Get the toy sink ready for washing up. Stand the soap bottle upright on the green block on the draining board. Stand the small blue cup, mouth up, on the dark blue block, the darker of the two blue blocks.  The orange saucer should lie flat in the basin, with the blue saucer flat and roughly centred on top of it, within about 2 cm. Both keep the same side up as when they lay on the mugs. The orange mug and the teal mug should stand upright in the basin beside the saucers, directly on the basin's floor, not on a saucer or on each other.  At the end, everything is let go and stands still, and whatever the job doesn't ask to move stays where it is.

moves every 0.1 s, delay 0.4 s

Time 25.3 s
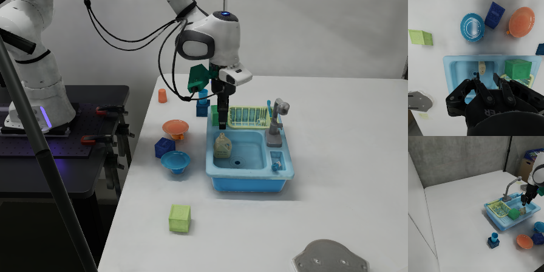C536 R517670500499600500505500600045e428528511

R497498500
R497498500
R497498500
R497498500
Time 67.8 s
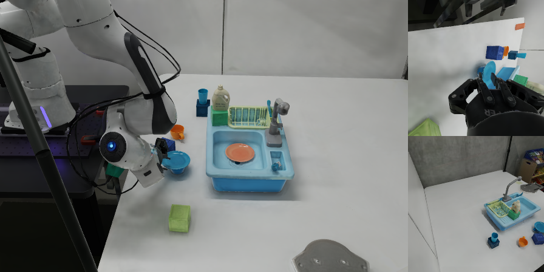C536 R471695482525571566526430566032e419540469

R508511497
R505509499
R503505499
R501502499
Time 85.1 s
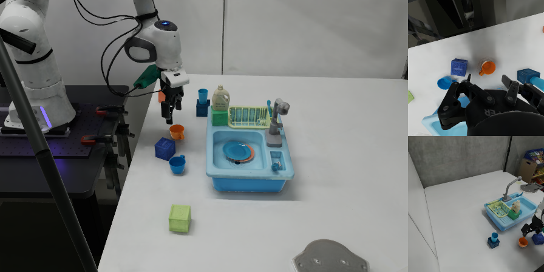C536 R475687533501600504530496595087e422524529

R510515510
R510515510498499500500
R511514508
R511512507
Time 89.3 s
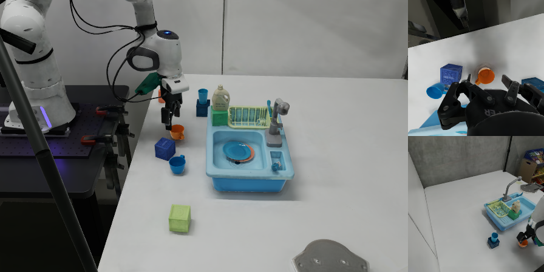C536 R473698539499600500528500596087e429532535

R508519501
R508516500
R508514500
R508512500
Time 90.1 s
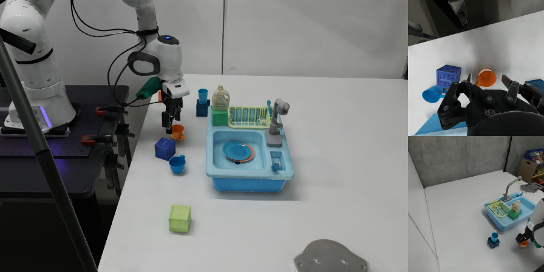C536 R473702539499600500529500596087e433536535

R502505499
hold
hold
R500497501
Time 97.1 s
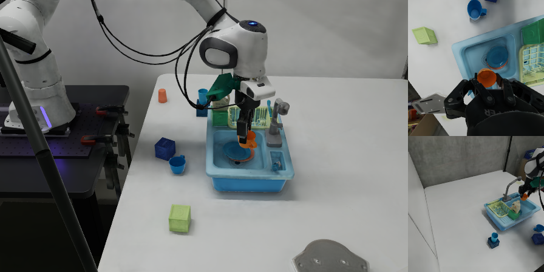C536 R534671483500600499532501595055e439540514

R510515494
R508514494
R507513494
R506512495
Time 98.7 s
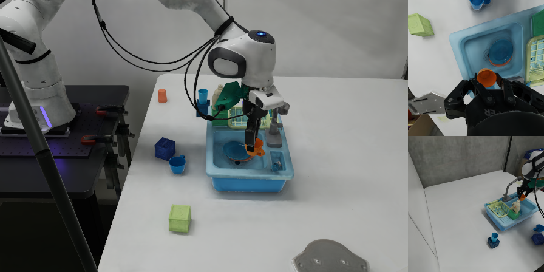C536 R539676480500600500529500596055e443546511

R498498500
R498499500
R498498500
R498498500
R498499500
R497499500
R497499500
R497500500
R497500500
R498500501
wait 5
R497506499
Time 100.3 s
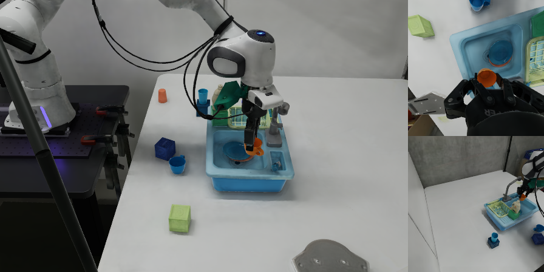C536 R538676481500600500529500596055e443546511

R493512499
R493519499
R495523499
R500527499
R504531500
R507534500
R509534500
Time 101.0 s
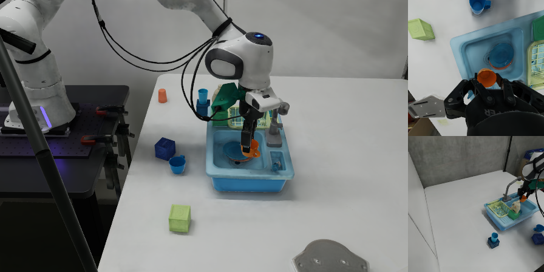C536 R535678481498600501530500595055e443546511

R510529500
R512525499
R513522499501500497490
R515520499501500497490
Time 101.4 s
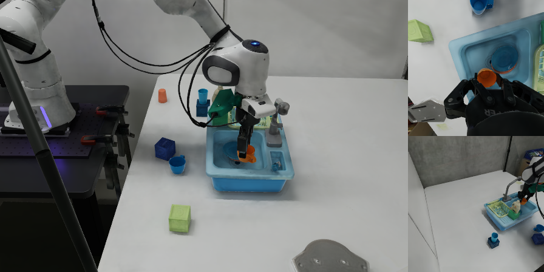C536 R533684481497600500530501595055e444548512

R515519499501500497490
R516519498502500497490
R516519498502501496490
R516518498502501496490
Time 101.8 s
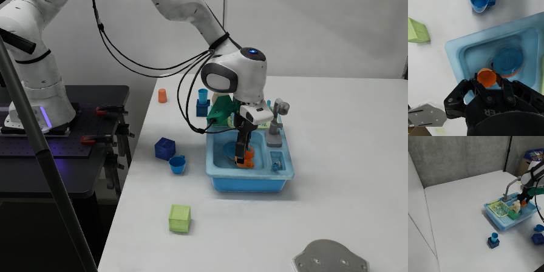C536 R532689481497600499529502596055e446550512

R516518498501500496490
R516516499501500497490
R516514499501500497490
R515512499501500497490
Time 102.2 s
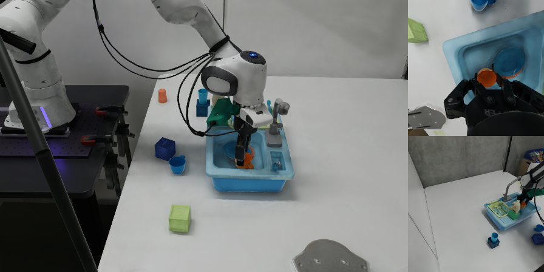C536 R532691481497600499530502596055e447552511

R515511499501500497490
R515510499501500497490
R514510499501500497490
R513510499501500497490
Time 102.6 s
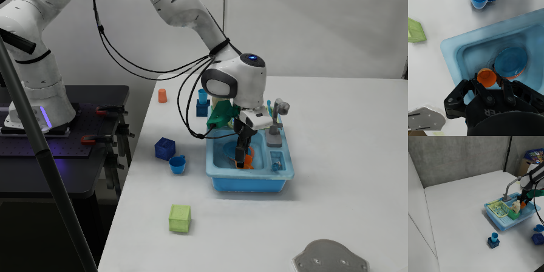C536 R532693481497600499530502595055e447553511

R509508498
R505505498
R502501499
hold
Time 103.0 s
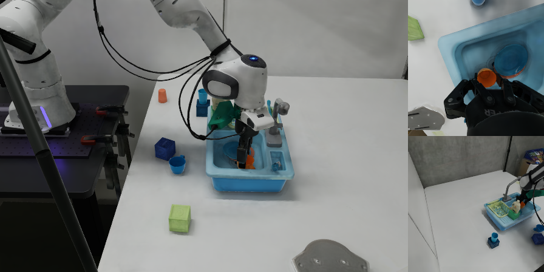C536 R534694481498600499530501595055e448554511

R499499501
R498499501
R498499501
R498499501
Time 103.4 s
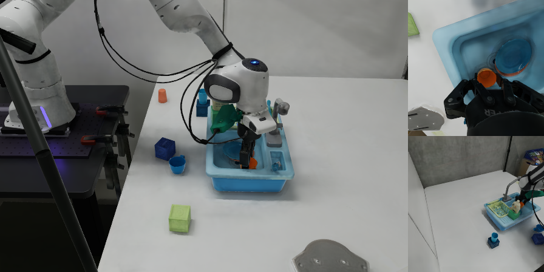C536 R536696480500600500531500595055e449557510

R498499501
R498499501
R498499501
R498499501
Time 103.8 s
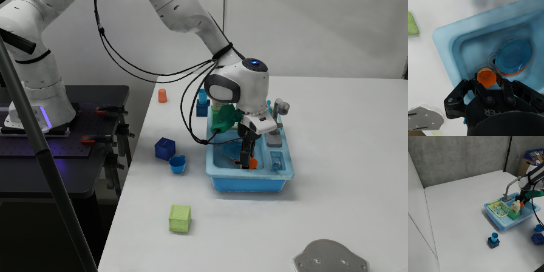C536 R536696480500600500530500595055e449557510

R498499501
R498499501
R498499501
R498499501
R498499501
R498499501
R498499501500500500514
R498498501500500500510
R498497501500500500510
R499495500
R498480500500501500500
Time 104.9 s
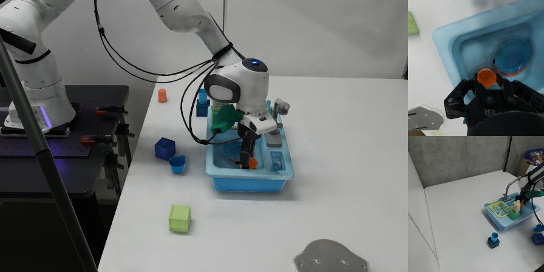C536 R536696480500600500530500596055e449557510

R497466500500503500500
R483460502500511500500
R469459504500518500500
R456465506500524501500
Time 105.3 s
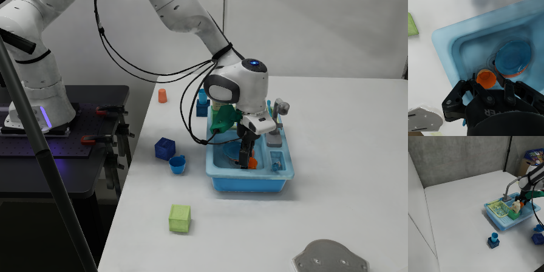C536 R536696481500600500529500596065e448556510

R449471507500527501500
R447475507499529500500
R447478507499530500500
R448479507499530500508
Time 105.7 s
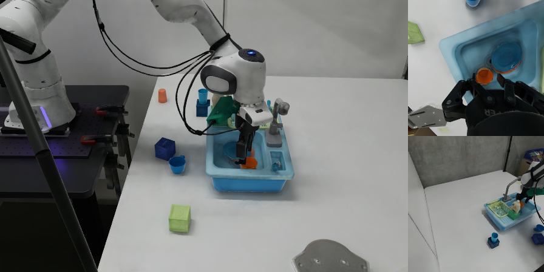C536 R533688481501600501538499593065e445549511

R449479507499529499508
R450480507499529499510
R451482507499529499500
R452486507500530499508
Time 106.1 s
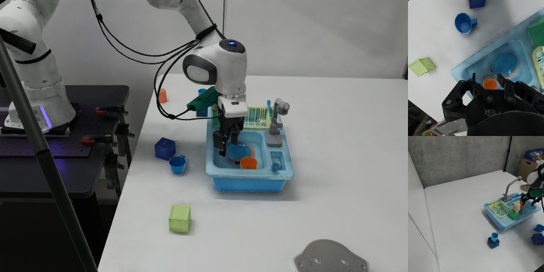C536 R519683484500600501561499579066e438539515

R455490507500530499500
R458495506500530498508
R462499506499529498505
R466503506499529499500
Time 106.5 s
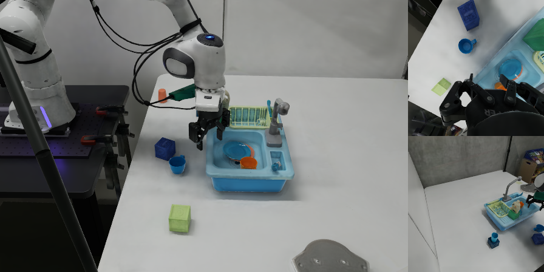C536 R505680486500600501580500560078e431531518

R470506506499529499500
R476510505500529499500
R481512504500528499500
R490509503500521499500
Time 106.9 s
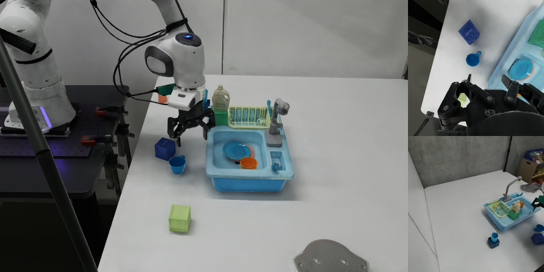C536 R491681488500600501594500535086e426527520

R496511502500516499500
R501513501499513499500
R503515500499511499500
R504516498499509500500
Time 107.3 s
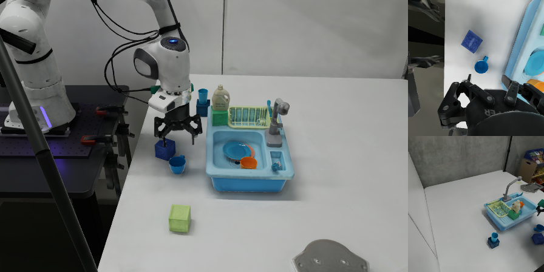C536 R481685490500600501600500509086e426526521

R505515498499508500500
R506514497500507500500
R508513498500507499500
R509512498500507499500
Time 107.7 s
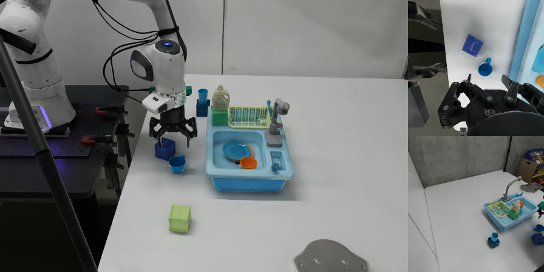C536 R478688491500600501600500498086e427527521

R510511498500506499500
R512509498500505499500
R514507498500504499500
R515505498500504499500
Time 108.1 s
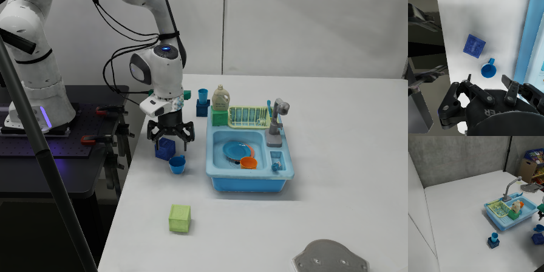C536 R476691491499600500600501493086e429529521

R516504498500503498500
R516504498500503498500
R516504498
R513504498
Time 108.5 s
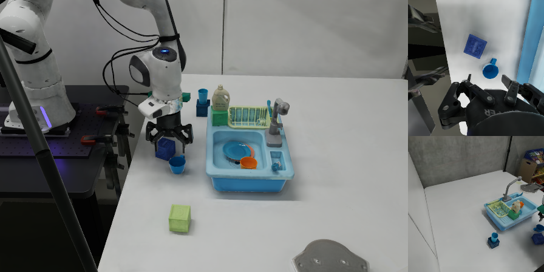C536 R474692491499600500600501490086e430530521

R509504498
R504503499
hold
hold
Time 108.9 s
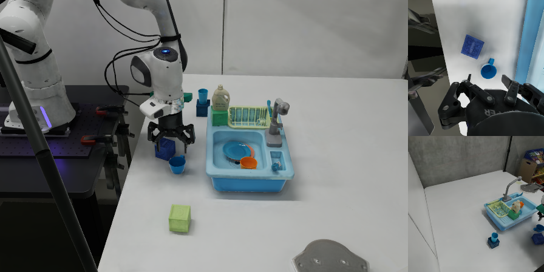C536 R477692491500600500599500489086e430530520

R499498501
R499498500
R499498500
R499498500
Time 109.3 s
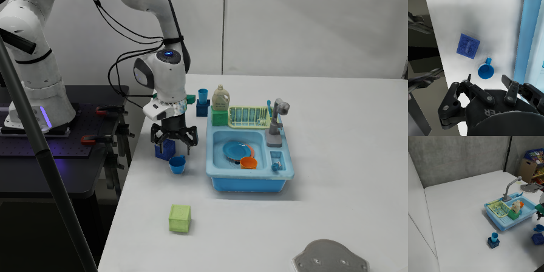C536 R479694490500600500599500487086e432532520

R499498500
R499498500
R499498500
R499498500
R499498500
R499498500
R499498500
R499498500
R499498500
R499498500
R500505501
R501512501
R501518501
R501521500
R502524499
R503521498
R505520498
R506520498
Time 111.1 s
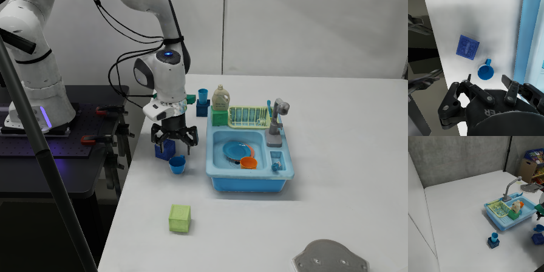C536 R479694491501600501599499487086e432532519

R506520499
R506521499
R505521499
R505518498
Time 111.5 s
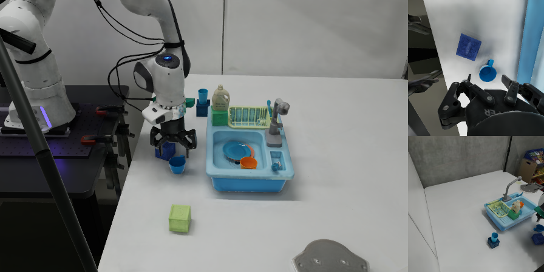C536 R478697491501600501599500486086e434534518

R505515498
R505513498
R505512499
R505511499
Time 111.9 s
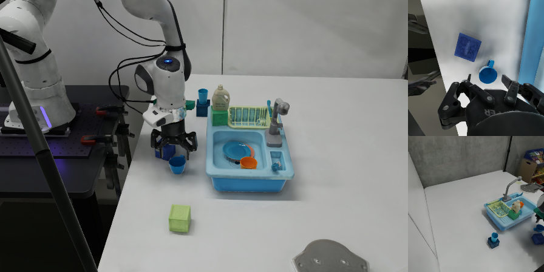C536 R478700491501600501599499486086e436536517

R504511500
R504510499
R503508499
R502505499
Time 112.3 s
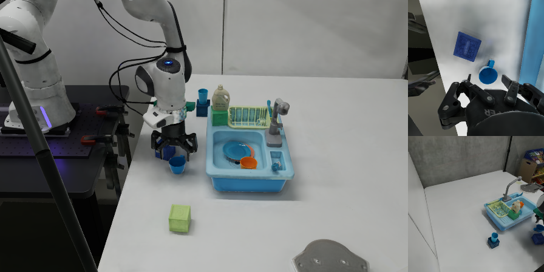C536 R478701491501600500599500487086e437537517

hold
hold
R500497501
R499497501
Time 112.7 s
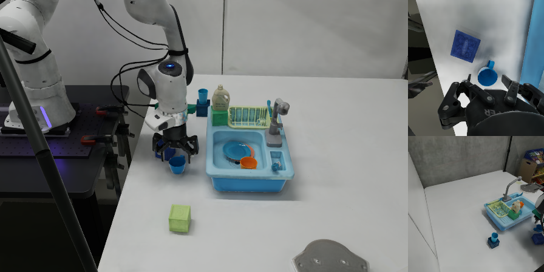C536 R479703491500600500599500488086e439539517

R499497501
R499497501
R499497501
R499497501
R499497501
R499497501
R499497501
R498497501
R498498501
R497499501
R497499501
R497500500
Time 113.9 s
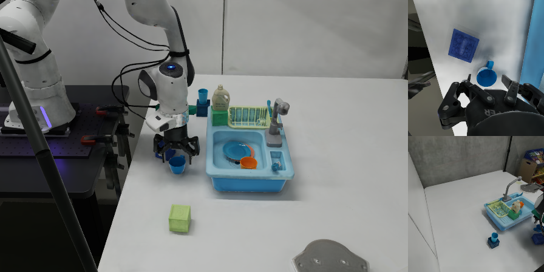C536 R480704491501600500599499488086e439540517

hold
hold
hold
hold
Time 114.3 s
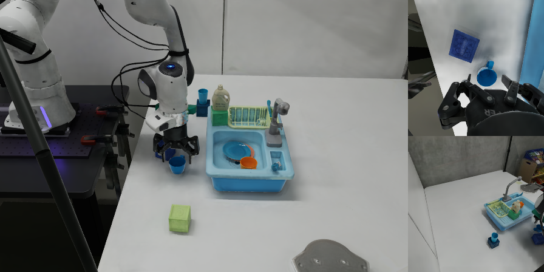C536 R479704491501600500599500488086e439539517

hold
R501500500500500500460
R501500500500500500460
R501500500500500500460
R501500500500500500460
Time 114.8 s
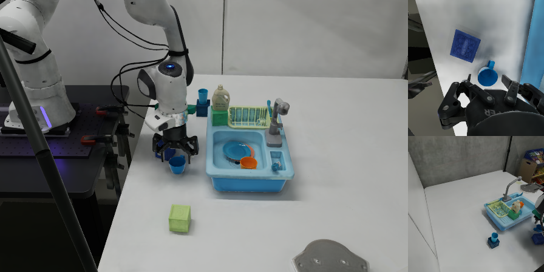C536 R479704491500600500599500488086e439539516

R501500500500500500460
R501500500500500500460
R500501500500500500460
R500501500500500500460
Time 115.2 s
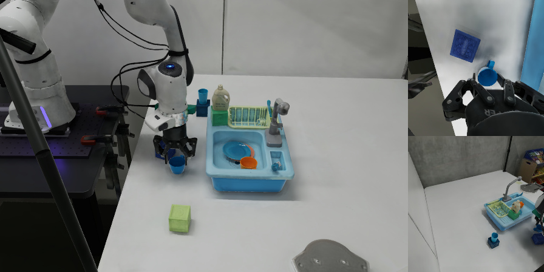C536 R479703491500600500599500488060e439539516

hold
hold
hold
hold
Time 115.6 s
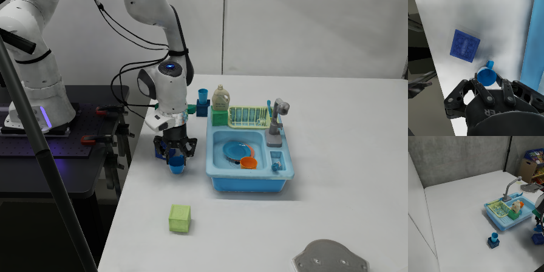C536 R479703491500600500599500488055e438539517

R500492500
R500484500
R504470498500494500490
R506458497500487501490
R509451498500481502490
R510448499501477502490
R510449499501476502490
R509451498501475502490
R511453496500474502490
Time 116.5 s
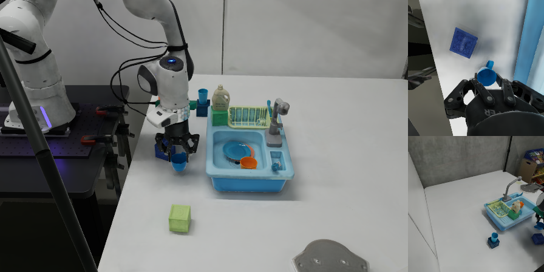C536 R482697489501600499600498494055e435535518

R513454496500474502490
R517460495500473502490
R522464495500473502490
R530473493500473502490
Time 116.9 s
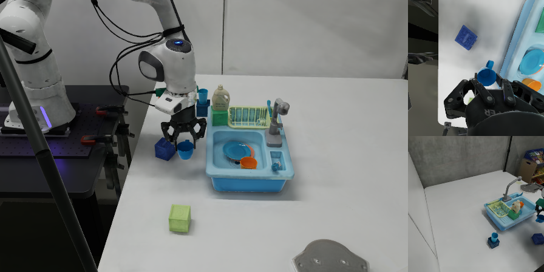C536 R488684488502600500598498518055e427527519

R535481491500474502490
R540489489499474502490
R543496487499474503490
R545504487498474503490
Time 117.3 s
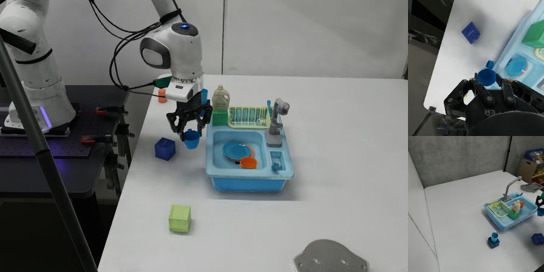C536 R493672487502600500591498542055e421522518

R544510487498476504490
R539513488498480504490
R532517490498484504490
R526519491498488503490
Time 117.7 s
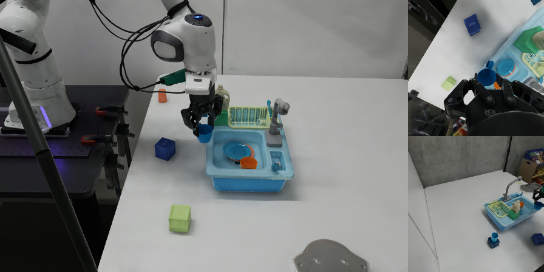C536 R503666485503600502577496564055e421523516

R520520493498490503490
R516518494498492503490
R514516495498493503490
R514514495498494503490
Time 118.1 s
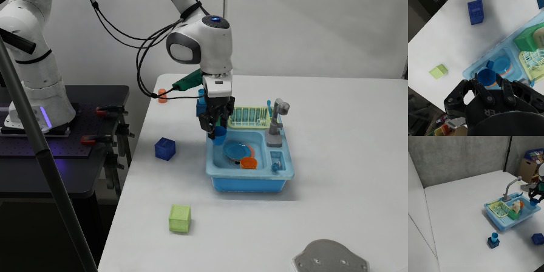C536 R513667483503600502564497577055e427527515

R513513495499494503490
R512513495499494503490
R511512494499495503490
R508511495498496503490
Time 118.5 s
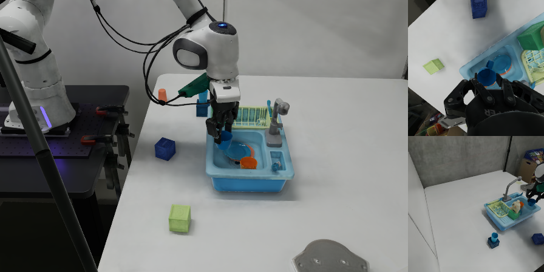C536 R517671482502600501559497581055e431531514

R506509496498497503490
R504508497498497503490
R504506497499498503490
R503506497499498503490
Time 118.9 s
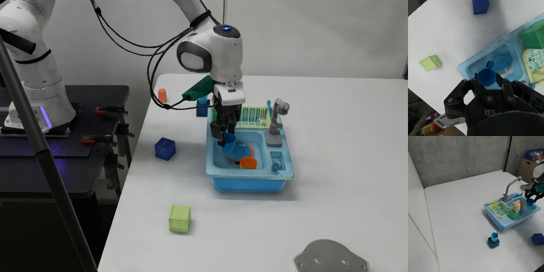C536 R519673482502600502556497583055e433533513

R503505497499499502490
R502505498
R501503499
hold
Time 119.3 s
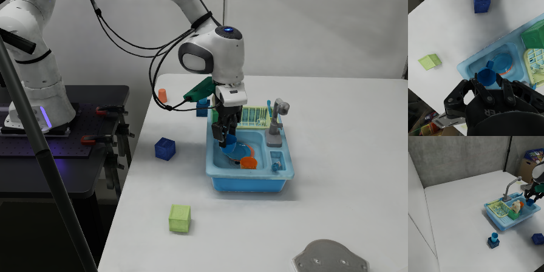C536 R520674482502600501554498584055e434534513

hold
R500498500
R499498500
R499498501
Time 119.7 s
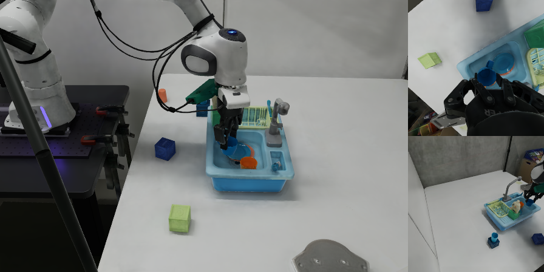C536 R521675481500600500553500585055e435535513

R499499501
R499499501
R499499501
R499499501
R499499501
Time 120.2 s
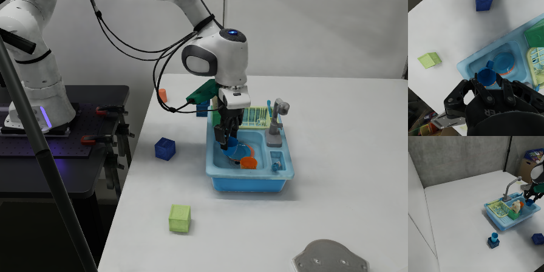C536 R521675481500600500553500585055e435535513

R499499501
R499499501
R499499501
R499499501
R499498501
R499498501
R498498500
R499507501
R499515501
R499524501
R500531499
R502537497
R505538495
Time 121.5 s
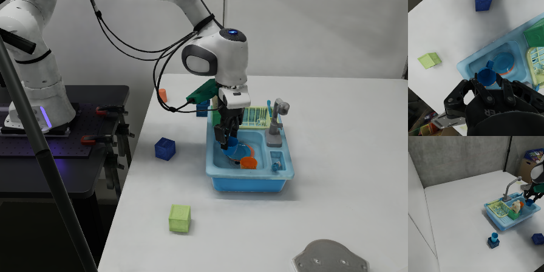C536 R521675481500600500554500584055e436536513

R507532495
R510528495
R512525496
R511524496
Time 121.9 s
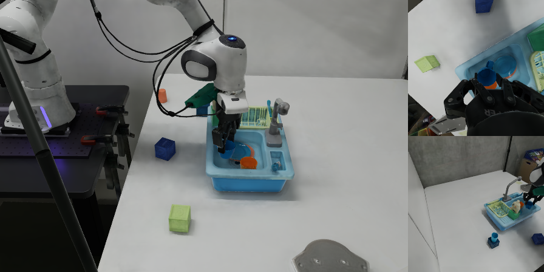C536 R519680482498600501553500585055e437537513

R511523496
R511519496
R511518496
R511518496
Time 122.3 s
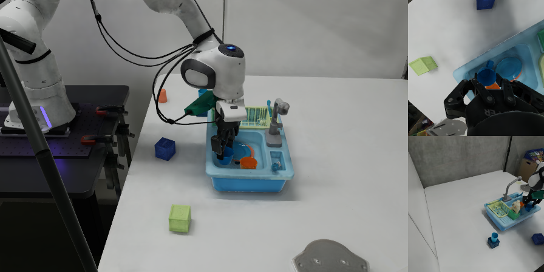C536 R518687482497600500553501585055e440541512

R511516496
R511517496
R510517496
R510515496
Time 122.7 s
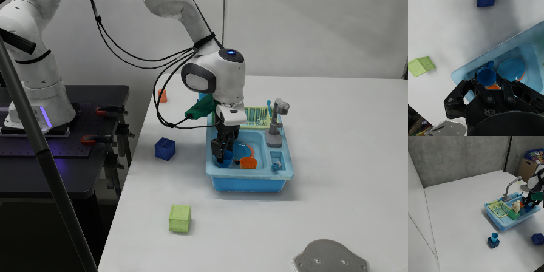C536 R518690482497600500553501585055e441543512

R510514496
R510512496
R511511496
R510510496
